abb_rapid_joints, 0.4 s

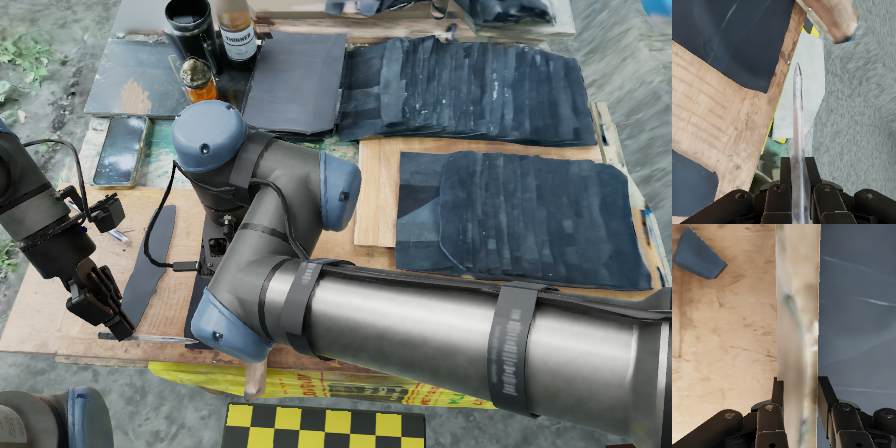R joints -18 -129 -79 -63 93 -113, 332 166 52, -4 0 -100, -8 100 0, 24. L joints -70 -88 -136 -92 75 85, 211 341 74, -57 -47 -67, -62 -29 73, 11. Camera 53 14 736, 45 4 -89, 5 -100 -2
T_ROB_R: MoveAbsJ [-17.6,-129.2,-78.7,-63.4,92.6,-113.0], vmax, fine, tool0;
T_ROB_R: g_MoveTo 24.3;
T_ROB_L: MoveAbsJ [-70.4,-88.4,-135.7,-92.0,75.5,85.1], vmax, fine, tool0;
T_ROB_L: g_MoveTo 10.9;

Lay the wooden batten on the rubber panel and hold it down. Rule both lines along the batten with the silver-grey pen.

T_ROB_R: MoveAbsJ [-18.2,-128.0,-80.4,-63.0,92.5,-115.6], vmax, fine, tool0;
T_ROB_R: g_MoveTo 0.0;
T_ROB_L: MoveAbsJ [-70.9,-90.7,-133.6,-90.9,77.3,96.6], vmax, fine, tool0;
T_ROB_L: g_MoveTo 0.1;
